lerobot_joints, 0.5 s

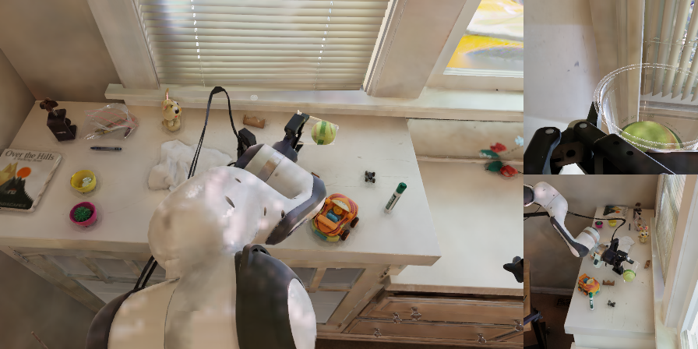R joints 26 33 -46 -110 -129 147 -106, 710 -292 88, 67 -73 -17, 12 -12 99, 88. Camera 147 5 775, 55 -18 -82, -30 -95 0
{"j1.pos": 25.7, "j2.pos": 32.8, "j3.pos": -45.7, "j4.pos": -110.3, "j5.pos": -128.8, "j6.pos": 147.0, "j7.pos": -105.7, "grip.pos": 100}

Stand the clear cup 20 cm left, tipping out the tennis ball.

{"j1.pos": 27.4, "j2.pos": 35.6, "j3.pos": -47.4, "j4.pos": -109.1, "j5.pos": -125.3, "j6.pos": 144.9, "j7.pos": -114.3, "grip.pos": 100}
